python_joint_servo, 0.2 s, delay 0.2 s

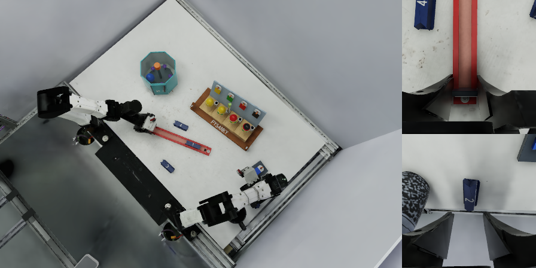R joints -23 117 88 -71 2 -100, 306 -479 55, -16 4 -99, 96 -20 -17, 50. L joints -35 74 16 14 23 20, 193 100 19, 31 -70 -64, -91 -41 1, 40. Camera 116 -321 1487, 15 16 -98, 72 -70 0
right.servo_j([-0.404, 2.038, 1.533, -1.242, 0.041, -1.748])
right.gripper.move(0.050)
left.servo_j([-0.619, 1.295, 0.284, 0.247, 0.402, 0.343])
left.gripper.move(0.040)

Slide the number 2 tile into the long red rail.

right.servo_j([-0.410, 2.049, 1.468, -1.154, 0.039, -1.752])
right.gripper.move(0.051)
left.gripper.move(0.000)
